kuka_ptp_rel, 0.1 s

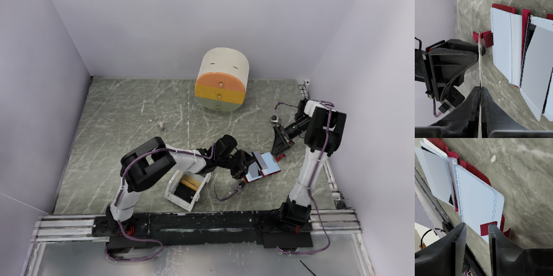R joints -17 135 95 -88 -39 -51, 292 -309 34, -27 74 -61, 21 -58 -79, 24. L joints -60 118 65 23 31 98, 226 -199 84, -7 -90 -42, -13 43 -90, 0. Camera -175 35 938, 51 -5 -86, -3 -100 4

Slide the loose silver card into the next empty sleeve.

R: GRIP(24.5)
L: PTP_REL {A1 -0.01, A2 0.14, A3 -0.24, A4 0.57, A5 0.02, A6 -0.02}
L: GRIP(0.0)
